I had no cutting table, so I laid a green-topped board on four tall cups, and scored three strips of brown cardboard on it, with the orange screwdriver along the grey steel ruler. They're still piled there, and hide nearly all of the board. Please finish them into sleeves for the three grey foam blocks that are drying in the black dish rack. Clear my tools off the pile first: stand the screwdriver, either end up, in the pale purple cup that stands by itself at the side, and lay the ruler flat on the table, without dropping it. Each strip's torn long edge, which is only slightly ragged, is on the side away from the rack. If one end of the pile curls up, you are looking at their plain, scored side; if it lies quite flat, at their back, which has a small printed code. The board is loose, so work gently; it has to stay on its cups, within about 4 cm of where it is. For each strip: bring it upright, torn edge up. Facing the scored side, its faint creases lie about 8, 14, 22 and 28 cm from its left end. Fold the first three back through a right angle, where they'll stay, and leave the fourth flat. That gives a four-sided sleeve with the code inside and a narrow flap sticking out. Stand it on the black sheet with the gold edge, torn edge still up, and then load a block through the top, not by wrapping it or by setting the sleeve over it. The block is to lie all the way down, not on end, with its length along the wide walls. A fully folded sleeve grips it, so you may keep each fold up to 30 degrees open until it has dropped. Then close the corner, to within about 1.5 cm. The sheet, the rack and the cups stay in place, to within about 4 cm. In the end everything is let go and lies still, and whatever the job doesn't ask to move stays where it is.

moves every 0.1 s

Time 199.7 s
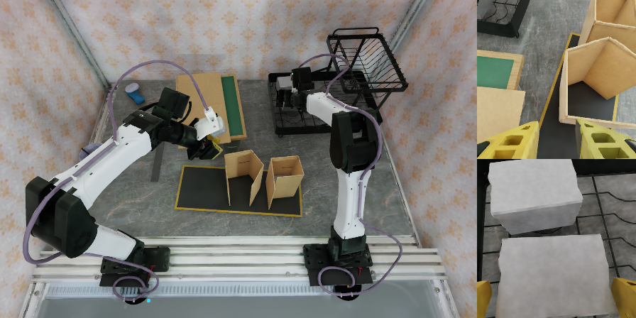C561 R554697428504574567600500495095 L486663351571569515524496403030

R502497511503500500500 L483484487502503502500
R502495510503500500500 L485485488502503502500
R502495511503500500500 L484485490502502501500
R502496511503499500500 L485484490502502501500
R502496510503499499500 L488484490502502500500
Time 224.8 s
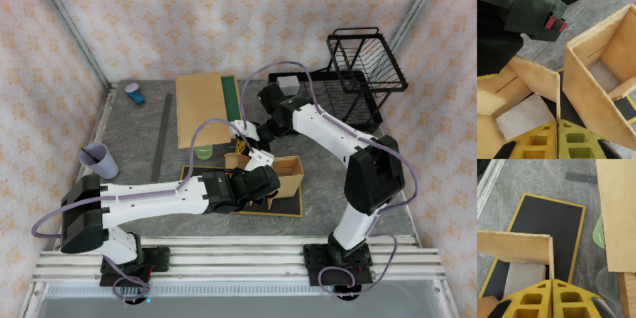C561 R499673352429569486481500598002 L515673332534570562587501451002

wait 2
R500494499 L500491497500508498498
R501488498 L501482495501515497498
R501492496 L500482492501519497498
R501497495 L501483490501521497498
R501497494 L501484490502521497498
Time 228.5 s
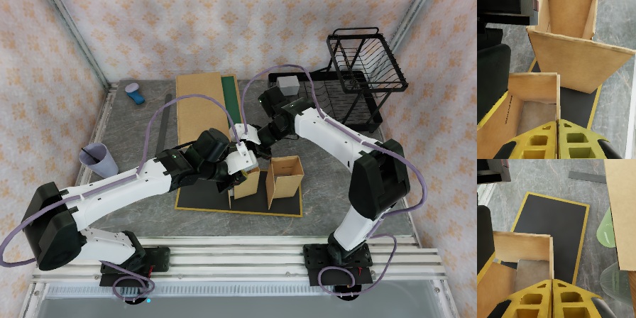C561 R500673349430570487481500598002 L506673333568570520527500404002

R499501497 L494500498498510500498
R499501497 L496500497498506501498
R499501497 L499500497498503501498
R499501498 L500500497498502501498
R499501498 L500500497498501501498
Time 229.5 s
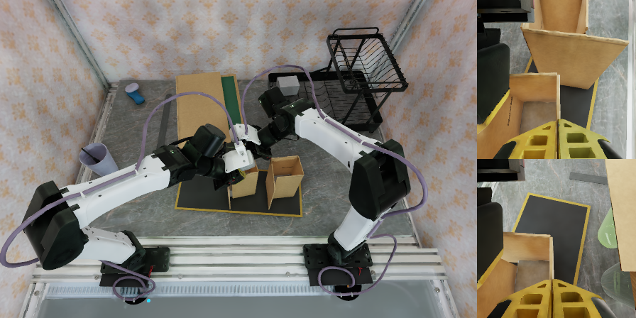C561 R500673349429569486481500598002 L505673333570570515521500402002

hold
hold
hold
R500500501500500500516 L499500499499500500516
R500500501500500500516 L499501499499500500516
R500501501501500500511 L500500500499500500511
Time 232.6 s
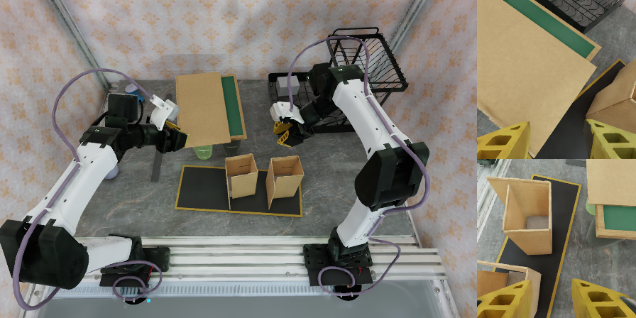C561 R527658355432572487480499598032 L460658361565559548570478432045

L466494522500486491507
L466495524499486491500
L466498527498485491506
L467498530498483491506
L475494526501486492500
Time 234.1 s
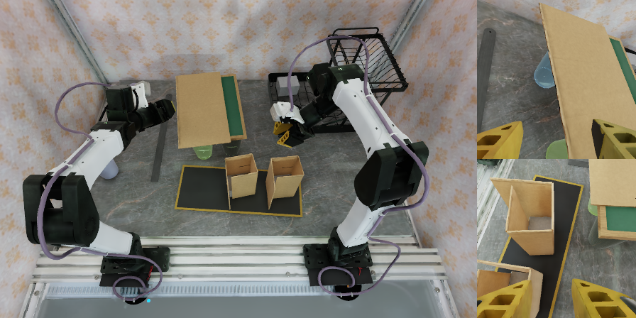C561 R527657354432572485479500598032 L442666391537553576585448494055

L493502517503484496500
L493503515502486497500
L495505515502487497500
L496505514501488498500
L496502514502489498500
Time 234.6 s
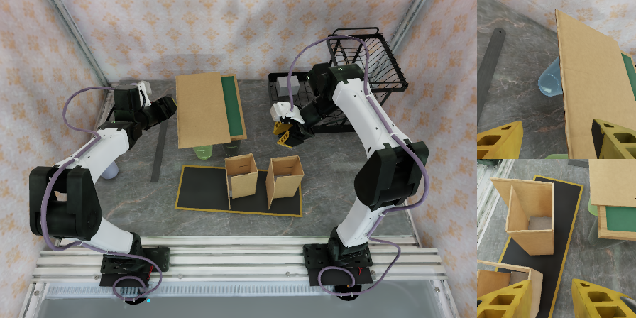C561 R527657354432572485479500598032 L441669394530554579583445506055

L496500514503489498500
L496497515504489498500
L497494513505491499500
L497491511505493500500
L496489509505495500500
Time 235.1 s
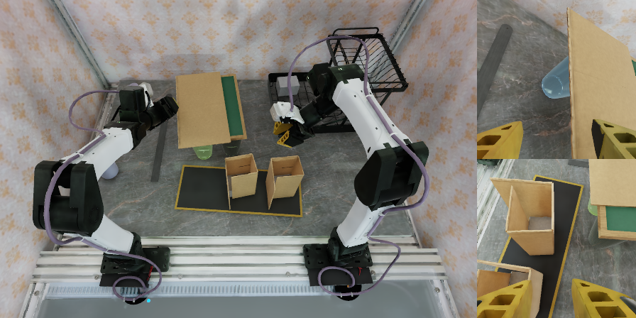C561 R527657354432572485479500598032 L441671396526555579581443512055

L496489509505495500500
L497489509505496500500
L497489509506496501500
L498490508505497501500
L499492506504498501500
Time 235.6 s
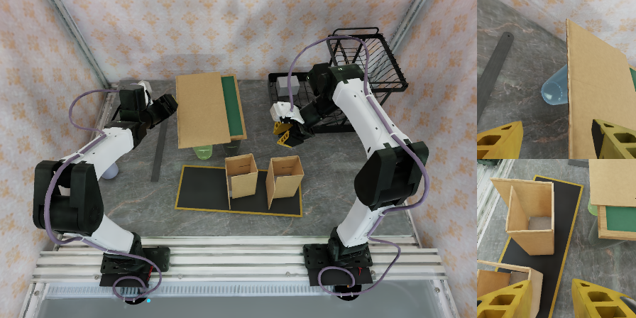C561 R527657354432572485479500598032 L441670398524552582581443513055

L499496503
L499498501
hold
hold
L501502499
L501502499
L501502499
L500502499
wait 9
L502504500501500492500
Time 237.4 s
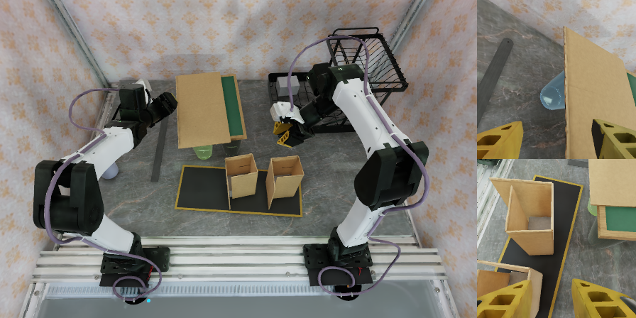C561 R527657354432572486479500598032 L441668399523551583581443512055

L505505500502500484500
L507508500503500478500
L508509500503501474500
L507506501504501472500
L507501502506501471500
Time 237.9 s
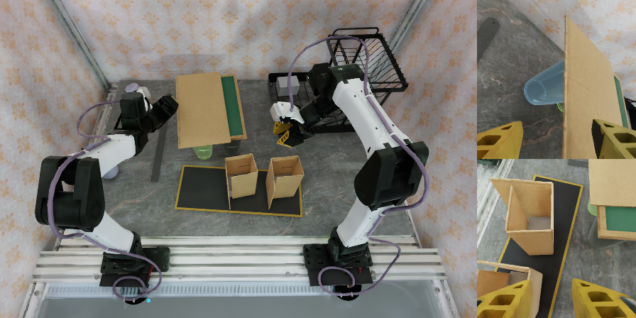C561 R527657354432572486479500598032 L443673398533543584564424513055

L508498502507501471500
L509496502507501471500
L508495502508502471500
L507494502508502471500
L506494501508501471500
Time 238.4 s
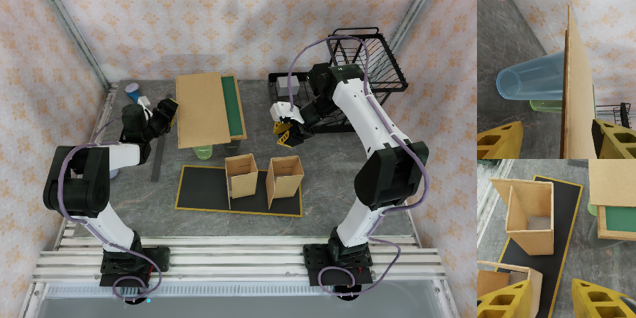C561 R527657354432572486479500598032 L446677399544526586534407511055

L506493500508501471500
L506491499509501471500
L507491499509501472500
L505488498508501479500
L503486497507502487500
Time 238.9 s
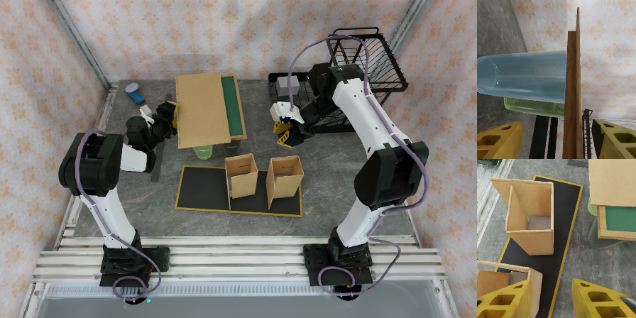C561 R527657354432572486479500598032 L447679401546508588504400507055

L502484496506502493500
L502490495504502497500
L501496495
L501499495
L501500496
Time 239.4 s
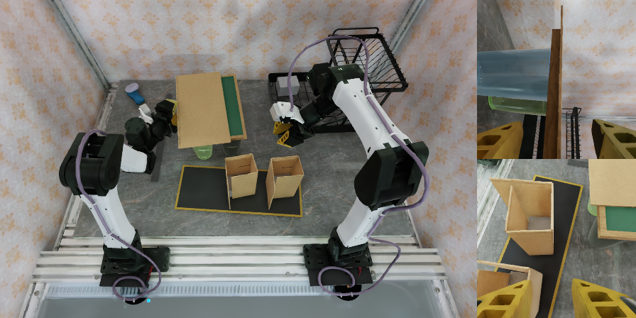C561 R527657354432572486479500598032 L448676400548502588500400503055

L500500497
L500500499
hold
hold
hold
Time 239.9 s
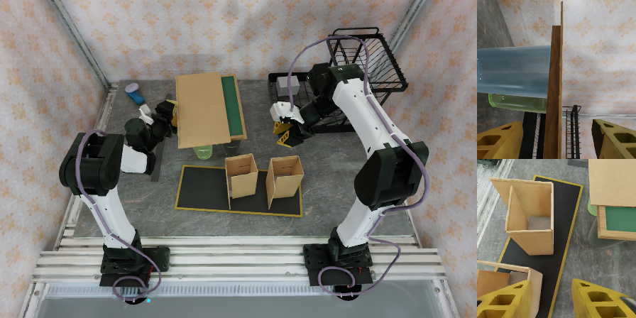C561 R527657354432572486479500598032 L448676400549502587500400503055

L498499502500500500468
L496498503500500500468
L497498503500500500483
L497499503
L497499503
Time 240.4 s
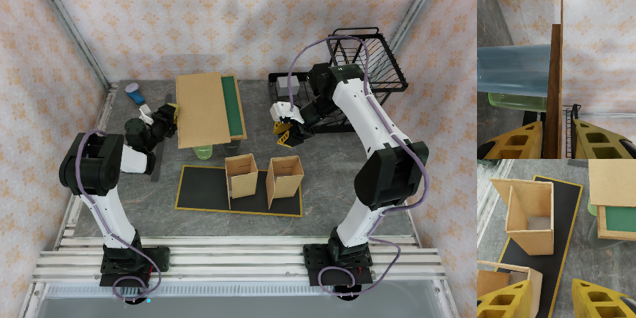C561 R527657354432572486479500598032 L449676400549502587500400503024

L497499503
L497499503
L497499503
L497499503
L498498503
L499498503
L500498503
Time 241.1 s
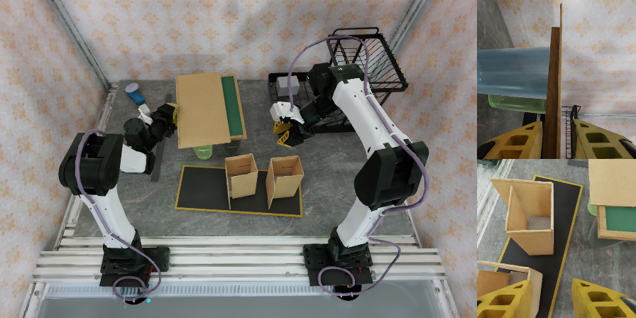C561 R527657354432572486479500598032 L448675400549502587500400502024

L500499502
hold
L500502500
L500502500
hold
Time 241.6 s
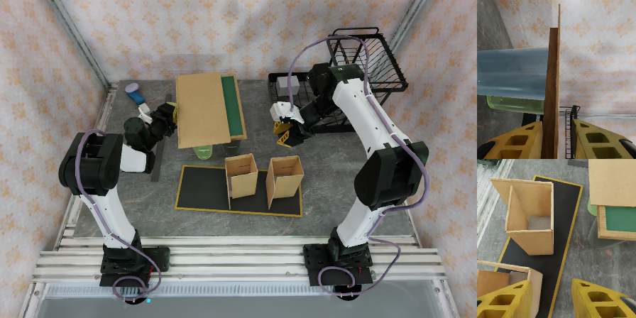C561 R527657354432572486479500598032 L448675400549502587500400502024

hold
hold
L500500500500500500476
L500500500500500500476
L500500500500500500492
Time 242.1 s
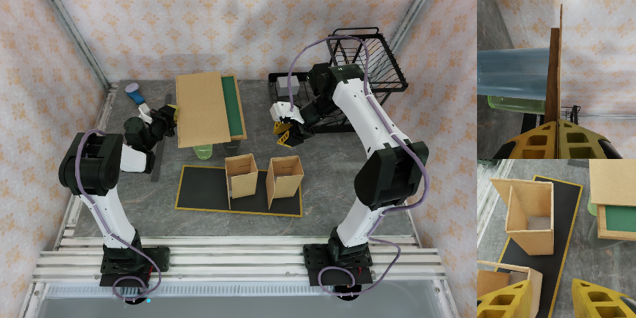C561 R527657354432572486479500598032 L448675400549502587500400503002

hold
hold
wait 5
R501497500500502502500 L494490499
R502495500500503504500 L488480498
R504493499500505505500 L491468497500504507498
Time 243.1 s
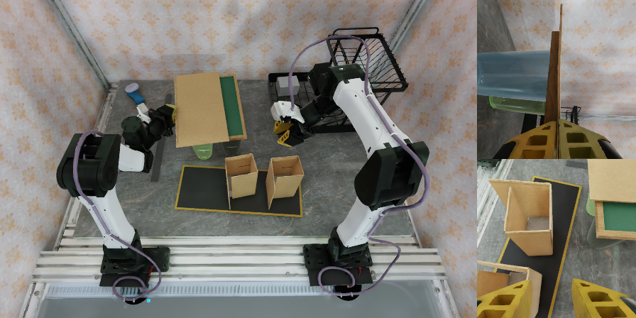C561 R528657355431571487481500598032 L445675400548504587500400505002

R504492498500505506500 L497456496501508514498
R504491495500505507500 L506447495502513521498
R504488493501505507500 L510450493501515525498
R503485492502505508505 L510463490499515527498
R503485492502505508505 L510476487496515527498
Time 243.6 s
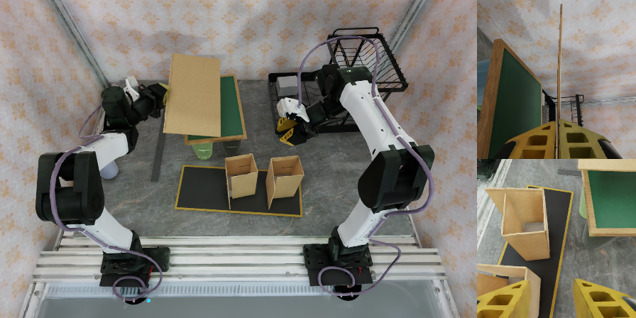C561 R529655356425566491488500599035 L446652401557512581523403498002

R503486493502505508500 L511484484496515527498
R503487493501505507500 L511484482497516527498
R503487493501505507500 L511481479499516527498
R503487493501505507500 L512478478501516527498
R503487493502505508500 L514478474503517527498
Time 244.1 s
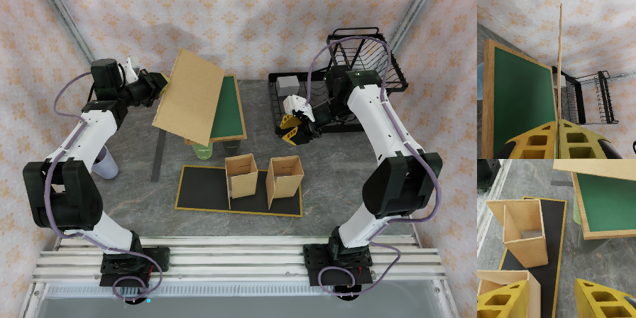C561 R531652355420561496494499600037 L448643399563532571551414494002

R503487493502505508500 L516479472505517527498
R503487493502505508505 L518481470506517527498
R503487494502505507505 L520481469506518527498
R503487494502505507500 L519480469508517527498
R503487494502505508500 L517481470509516527498
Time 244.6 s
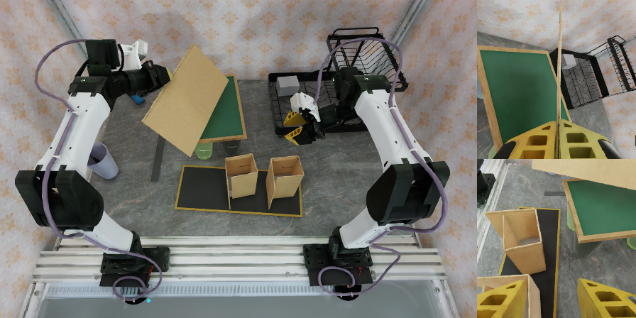C561 R532649355416555502501499600041 L454633392564545562571434475002

R503488493501505508500 L517488470509515526498
R503488493501505508500 L517491469509515526498
R502487493502505508500 L517490469510514526498
R502487494502505508500 L516486468512514526498
R503487494502505507506 L517486466514514525498
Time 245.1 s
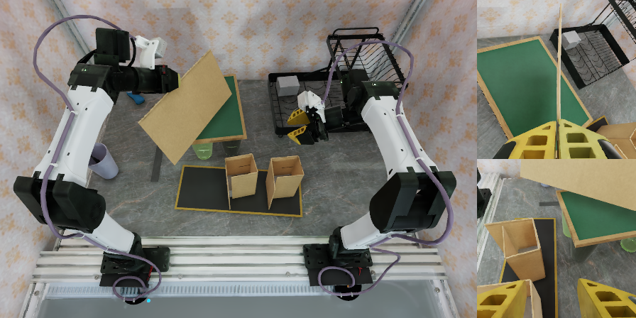C561 R534646355413548507508500600042 L462630384561557555579459455002

R503487494502505507506 L517487464516514524498
R503488494502505507500 L517488463517514523498
R503488494502505508500 L517488464518514523498
R503488494503505508500 L517493466516516520498
R503488495503505508500 L517498468513517517498
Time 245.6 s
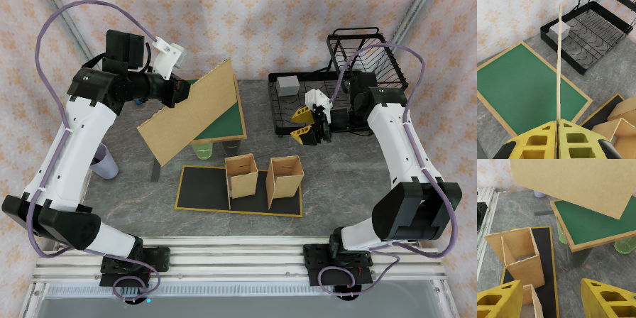C561 R536643354410541513515501599046 L471624371559559555574489434002

R502488495503505507500 L517502469508520512498
R501487495503505507500 L519504468505524508498
R500488496502505507505 L522502465503527505498
R500488496502505508505 L526498462502530502498
R499489497503505508500 L530494460502532501498
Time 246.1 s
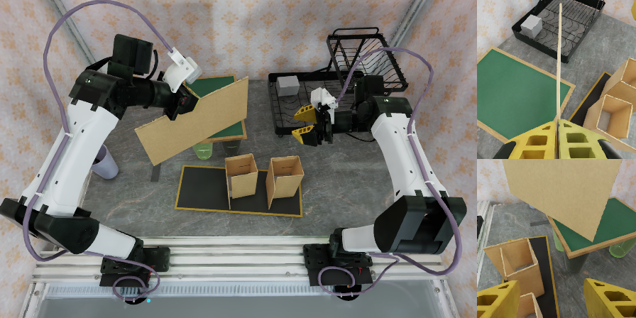C561 R536640354408535519522503598051 L477625361566562542554498416002

R499489498503505508500 L531493461502533500498
R495489499503498506500 L532498462500533500498
R492490500504490504500 L531502462498533500498
R485492502503484502500 L523503470498525500498
R479496501502481501500 L514503477498516500498
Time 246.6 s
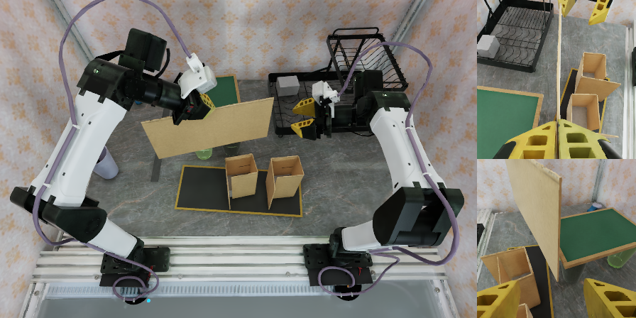C561 R534638358406530515517502599051 L486623352576562519525500403002

R475499491501481501500 L507502483498510500498
R476498484501483501500 L505501487499507499498
R479496482501486502500 L505500490499506499498
R482495484501489502500 L505501491499505499498
R485497486500491502500 L504501492498504500498
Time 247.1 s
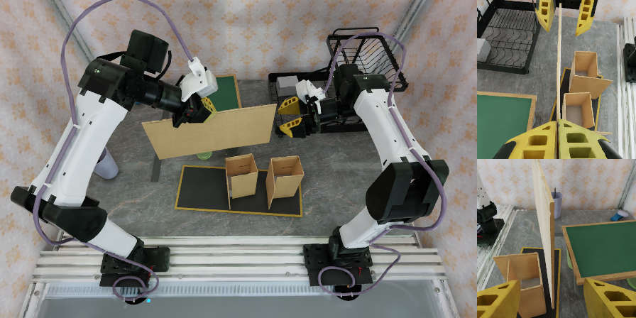C561 R526638356405530498498500600051 L487623349577562515519499402002

R490497490500494501500 L503501495
R491497491500494501500 L501501497
R490497492499494501500 L501501500
R488498491499493501500
R488498490499493501500
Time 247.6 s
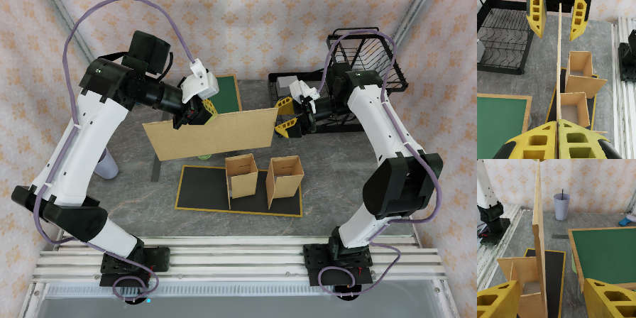C561 R523638355405530493492500600051 L488623348578562512517498402002

R490498490499494501500
R494497492499496501500
R496497492499497501500
R497497493
R497498493
